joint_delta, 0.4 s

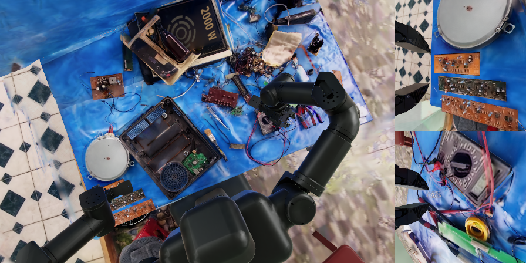R joints 75 -118 -32 -103 -122 67 -41, 190 -481 53, -33 -42 -85, 51 -83 21, 24. L joints -131 60 -163 -141 23 62 -35, 290 375 111, 3 27 -96, -99 13 1, 58. Camera 245 -57 1401, 7 -4 -100, -49 -87 0

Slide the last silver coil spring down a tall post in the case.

R512498499503506493504499 L500500500500500500500499
